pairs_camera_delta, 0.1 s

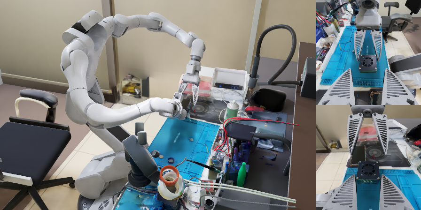R 134 54 1965, 26 13 96, 94 20 -29, 69. L 160 -18 2002, -23 97 -10, -94 -19 28, 92. Camera 1244, 0 -83 -56

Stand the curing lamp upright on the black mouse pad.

R: position x=+0 y=+0 z=+0 rotation rx=+0.0 ry=-0.1 rz=-0.1 grip=-16 | L: position x=+0 y=+0 z=+0 rotation rx=+0.0 ry=+0.0 rz=-0.1 grip=+1
